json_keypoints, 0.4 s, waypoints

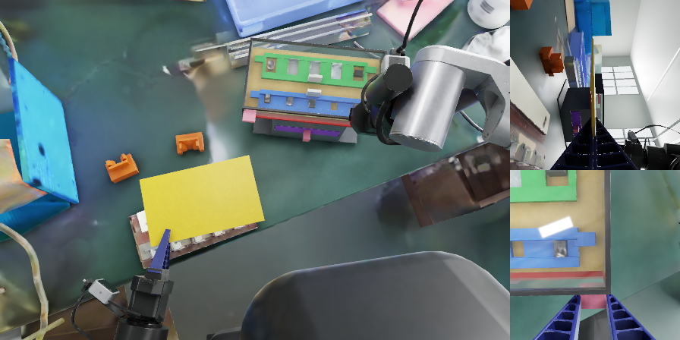R 387 -232 134, 25 -6 -97, -26 -96 -1, 26. L 252 184 118, 96 -30 0, 0 0 100, 3. Camera 152 36 919, 24 -4 -97, -15 -99 0
{"right": {"points": [356.2, -224.2, 249.7, 392.7, -209.4, 134.1, 380.6, -253.8, 133.7]}, "left": {"points": [137.4, 219.7, 117.4, 252.0, 184.3, 129.1, 252.0, 184.2, 106.5]}}

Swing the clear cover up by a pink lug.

{"right": {"points": [356.2, -223.7, 250.0, 391.0, -215.9, 134.3, 382.7, -246.5, 134.1]}, "left": {"points": [98.7, 230.4, 69.1, 216.0, 204.6, 78.6, 215.9, 204.6, 58.6]}}
